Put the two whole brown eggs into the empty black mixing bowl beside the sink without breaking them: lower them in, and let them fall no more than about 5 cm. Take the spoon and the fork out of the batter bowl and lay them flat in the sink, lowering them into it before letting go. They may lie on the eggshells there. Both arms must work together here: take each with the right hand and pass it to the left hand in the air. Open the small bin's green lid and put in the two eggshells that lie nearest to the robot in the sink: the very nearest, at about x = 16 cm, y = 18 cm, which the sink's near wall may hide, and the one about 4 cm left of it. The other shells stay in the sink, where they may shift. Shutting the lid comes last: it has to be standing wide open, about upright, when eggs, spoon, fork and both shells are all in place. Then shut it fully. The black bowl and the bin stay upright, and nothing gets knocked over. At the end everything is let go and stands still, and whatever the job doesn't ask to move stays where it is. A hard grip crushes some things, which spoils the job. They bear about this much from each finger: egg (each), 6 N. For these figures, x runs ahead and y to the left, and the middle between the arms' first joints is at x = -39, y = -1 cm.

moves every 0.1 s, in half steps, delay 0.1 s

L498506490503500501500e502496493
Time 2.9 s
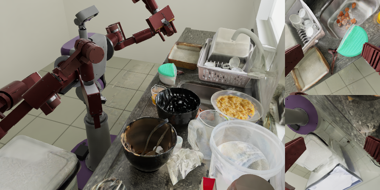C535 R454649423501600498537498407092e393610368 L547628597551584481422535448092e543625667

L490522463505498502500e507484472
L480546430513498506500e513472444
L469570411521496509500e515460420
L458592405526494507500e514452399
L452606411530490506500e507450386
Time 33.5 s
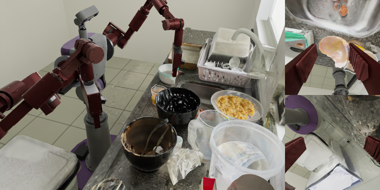C535 R454649423501600498537498407092e393610368 L550668552498600501493501400046e516567631

L483446575499494498500
L486444582e481498597
L485444585e480504601
L485444585
L486444584
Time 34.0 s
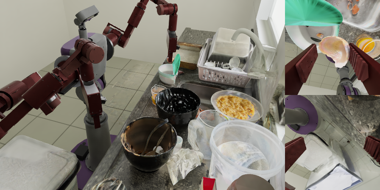C535 R454649423501600498537498407092e393610368 L545654573499600501498501400046e508564652

L486444584
L492466548
L500490511
hold
hold
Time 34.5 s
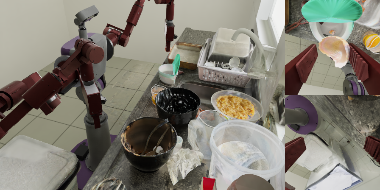C535 R454649423501600498537498407092e393610368 L543645586500600500498500400046e503565666

L505526502e515512505
L515592505504500499500e555544511
L515656505e592580519
L499682503501504502500e598602523
L482664498497506503500e584602524
L477606496497504503500e551572517
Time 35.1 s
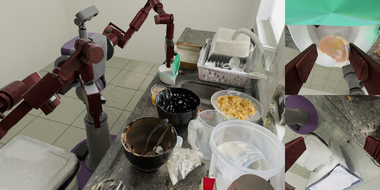C535 R454649423501600498537498407092e393610368 L545677587501600502497502400046e519580670

L487542499e519530506
L498508501
hold
hold
hold
L500508500500500500490
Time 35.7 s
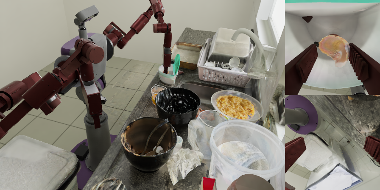C535 R454649423501600498537498407092e393610368 L542687587499600501495501400046e525589672

L500514500
L500518500
L500520500
L500522500e527558516
L500522500e527560516
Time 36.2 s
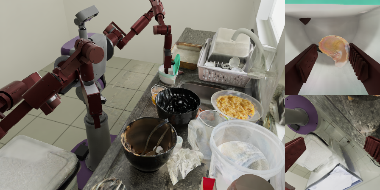C535 R454649423501600498537498407092e393610368 L543690586500600501495501400046e528592673

L497516499498500501514
L498506501500500500509
hold
hold
hold
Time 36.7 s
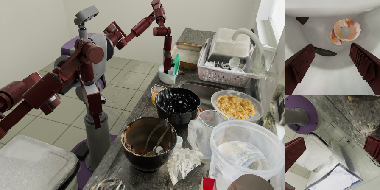C535 R454649423501600498537498407092e393610368 L543692586500600500496500400055e531600674

hold
hold
L500484500
L500468500
L500446500
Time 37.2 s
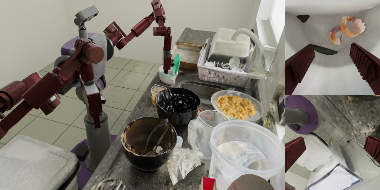C535 R454649423501600498537498407092e393610368 L542691587499600501496501400055e530599675

L502430499
L502426495e492488501
L501426491e494488496
L504436458
L510442428
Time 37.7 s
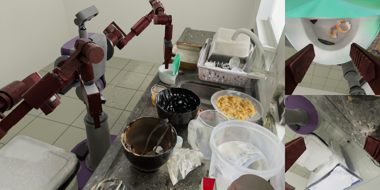C535 R454649423501600498537498407092e393610368 L543673584499600501496501400055e528594672

L510442413
L509444409
L513444408
L514444407
L525444414500494500500
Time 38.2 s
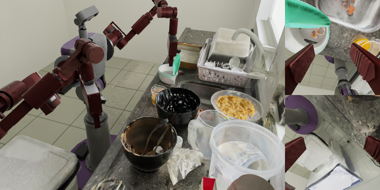C535 R454649423501600498537498407092e393610368 L546657561499600501496501400055e529582649

L535444417500488500500
L543444422500484500481
L550444424500480500481
L550446424500480500494
L554444422500480500500
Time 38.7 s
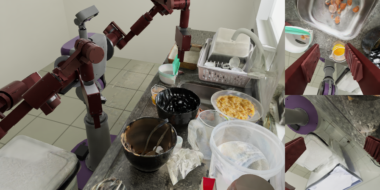C535 R454649423501600498537498407092e393610368 L558640539500600500510500401038e526578622

L555444424500480500500
L550448424502480499500
L526474456502488499500
L501498487
hold
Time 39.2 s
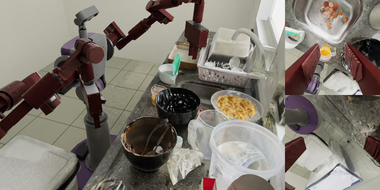C535 R454649423501600498537498407092e393610368 L568629523499600501524501403037e521584592

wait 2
R511494500502496499500
R523486498506492498500
R546472498512486498500
R566460499516478496500
R576452497518476496460e538482509
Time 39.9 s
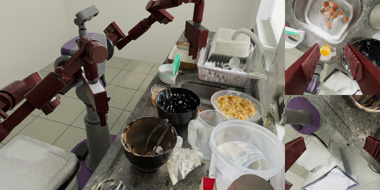C535 R461645422503600505546503411092e397609369 L568629523499600501524501403037e521584592

R582450497519474495460e545480511
R582450497519474495466
R583448499519474495479
R583450499518474496492
R581450500518474496500
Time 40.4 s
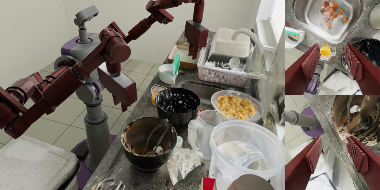C535 R484631421505597524567514428038e411605372 L568629523499600501524501403037e521584592

R582450497519474495500
R583450499519474495500
R583450499519476495500e576470549
R582450502519474495500e581462562
R547472500510486498500
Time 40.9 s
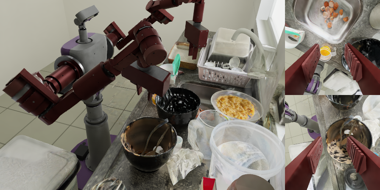C535 R506617420501591542584521451036e431601381 L568629523499600501524501403037e521584592

R510494503
hold
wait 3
R506516500e498508494
R518562497497504499500e492530479
R527616498497506499500e483554461
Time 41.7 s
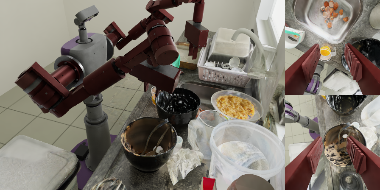C535 R511618421500590544586522455036e436601385 L568629523499600501524501403037e521584592

R527660503497506499500e474572452
R513684512498506501500e465580451
R491688522e457580454
R475672531503502503500e454570462
R470634533e460552472
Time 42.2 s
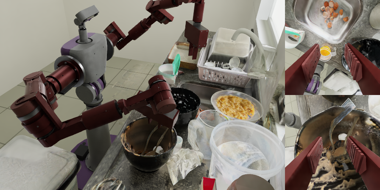C535 R515657424503591542585520451036e429617374 L568629523499600501524501403037e521584592

R476580522503502501500e472532483
R489530511e489514493
R496506501
hold
hold
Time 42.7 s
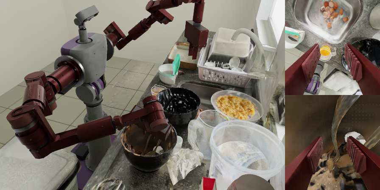C535 R510676429502590544584522450036e423625370 L568629523499600501524501403037e521584592

hold
R501506504500500500492
R502512506500500500492
R500514506
R500508504
R501508502
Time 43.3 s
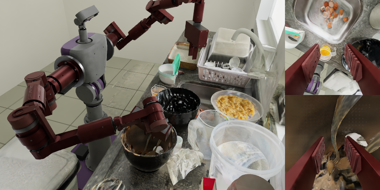C535 R510678430503590544584522450030e423625370 L568629523499600501524501403037e521584592

R501510504
R500510504
R500508504
R500508504
R500508504
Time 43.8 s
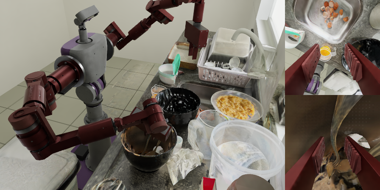C535 R510680431503590544584522450029e423626370 L568629523499600501524501403037e521584592

R501506502
R501506502
R501506502
R501504502
R499504503
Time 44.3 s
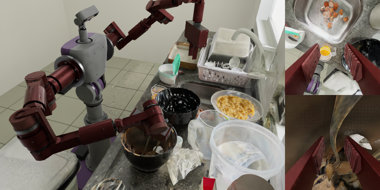C535 R510682431503590544584522450029e423627370 L568629523499600501524501403037e521584592

R499504503
R501504502
R501504502
R501506502
R501504502
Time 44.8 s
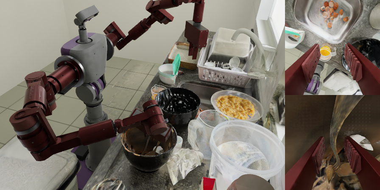C535 R510683432503590544584522450029e423627370 L568629523499600501524501403037e521584592

R499504503
R499504503
R501504502
R501504502
hold
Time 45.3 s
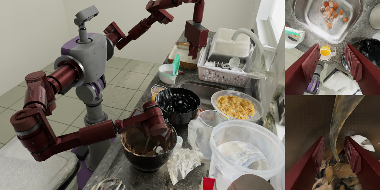C535 R510684432503590544583522450029e424627370 L568629523499600501524501403037e521584592

hold
hold
hold
R500500500500498500471
R500500500500500500471
R500500500500500500487
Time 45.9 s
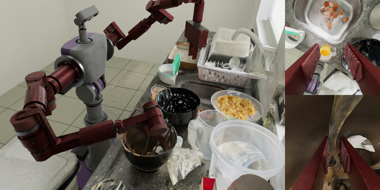C535 R510684432503590544584522450014e424628370 L568629523499600501524501403037e521584592

R500500500500498500487
R500500500500500500487
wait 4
R497490497
R495482493
R495470493
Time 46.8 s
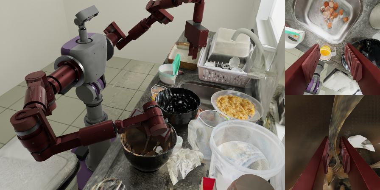C535 R510684432502590544584522450014e424627370 L568629523499600501524501403037e521584592

R495458493
R502434499
R508414505
R511406507
R512406508
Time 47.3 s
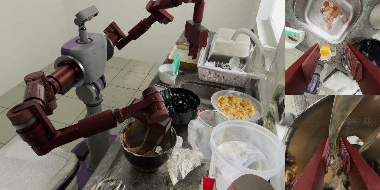C535 R510667431502590544583523450014e425621372 L568629523499600501524501403037e521584592

R510406509
R510406509
R512408508
R509408507
R504446505
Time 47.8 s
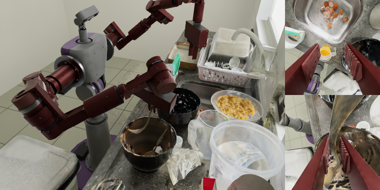C535 R513642433502590544583523450014e432612377 L568629523499600501524501403037e521584592

R501486504
hold
hold
R503500501500498500490e503500501
R510502509498492494490e508498505
R518502521494486489490e515492512
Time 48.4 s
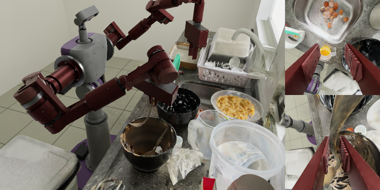C535 R514637434503590544584521451014e434608380 L568629523499600501524501403037e521584592

R528500530491478486490e525488521
R536502540489470483490e534484528
R540502551486464480490e538482533
R545502558483460477490e543480540
R550502567482456475490e545476545
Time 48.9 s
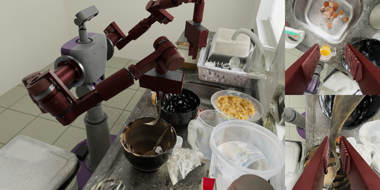C535 R523638444507593535597503474014e442605386 L568629523499600501524501403037e521584592

R553502574479450474490e547474553
R553502580477446472490e548474559
R552502587475444473490e547474564
R549500591472440472490e545474569
R547500598471438473490e542476572
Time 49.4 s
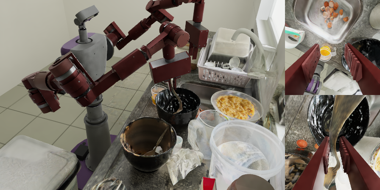C535 R537639465518596521593477527014e454598401 L568629523499600501524501403037e521584592

R545502597471440474490e538476573
R540502601469438475490e534478575
R534502598469440475490e530480574
R531502600470442477490e527482573
R527502595469444480490e523486573
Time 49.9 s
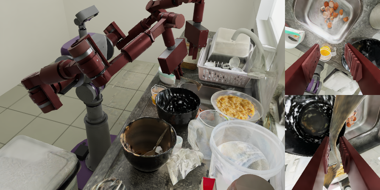C535 R548639491533594509554473580014e463593420 L568629523499600501524501403037e521584592

R521502590470448481490e520488570
R516504582472454483490e514490561
R512504572475460486490e509490554
R510502562478466487490e507492547
R507502553483472489490e506496538
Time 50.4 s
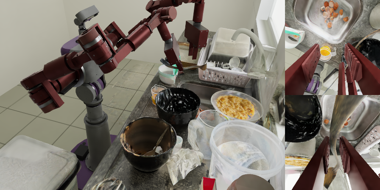C535 R553640511545589503513490599014e468590436 L568629523499600501524501403037e521584592

R503502537489480493490e503498526
R501502521492488496490e502498516
R501502508497496499490e501500508
hold
hold
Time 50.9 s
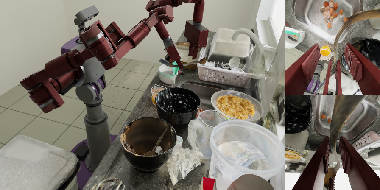C535 R554640520549587502497499600014e469589442 L568629523499600501524501403037e521584592

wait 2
R504490500
R510482503
R513474506500502500490
R515466505500504500490
R515464505
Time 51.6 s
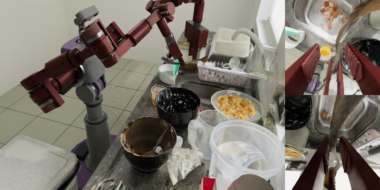C535 R557636520550587501498499600014e468588445 L568629523499600501524501403037e521584592

R517464506500502500490
R510480505
R501496502
hold
hold
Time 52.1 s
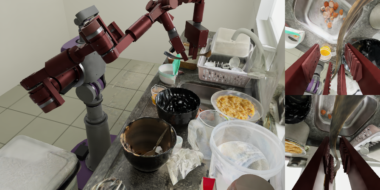C535 R560630521550587501500499600014e468586450 L568629523499600501524501403037e521584592

hold
hold
L500500500500500500463
L500500500500500500463
L501500502500500500485
L500500500500500500490
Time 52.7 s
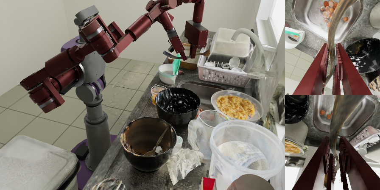C535 R559630523550587502497500600014e468586451 L568629523499600501523501403010e521584592

L500500500500500500490
L500500500500498500490
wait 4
R500500500500502500514
R500500500500502500507
hold
hold
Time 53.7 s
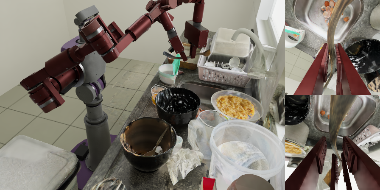C535 R559630522549587501500499600023e468586451 L568629523499600501525501403009e521584592

hold
hold
hold
R489480500500500500510
R477458500500500500510
